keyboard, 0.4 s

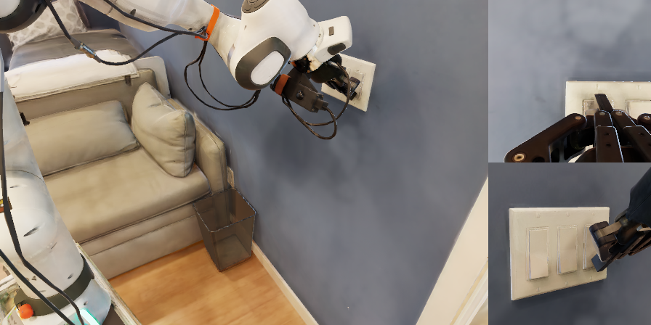R 247 279 712, 66 67 35, -47 -1 88, 0. Camera 655, -2 55 84, 100 4 0

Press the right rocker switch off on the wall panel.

> a8 r1 s4
